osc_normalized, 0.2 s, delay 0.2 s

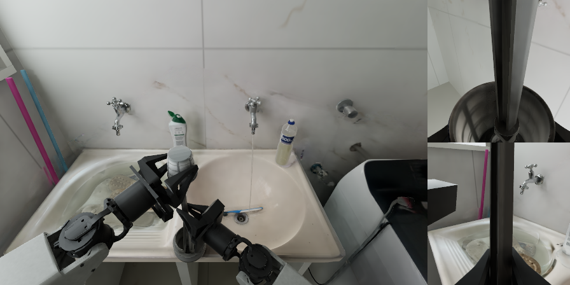R 457 139 201, 59 80 10, 81 -59 -4, 18. L 466 123 360, 67 -71 18, 73 68 -2, 60. Base. Head 0 40. Camera 156 59 679, 76 1 -65, 1 -100 0

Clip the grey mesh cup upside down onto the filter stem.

[0.000, 0.000, 0.000, 0.000, 0.000, 0.000, 0.76, 0.018, 0.024, 0.000, -0.010, -0.012, 0.011, -0.20, 0.000, 0.000, 0.000, 0.000, 0.000]
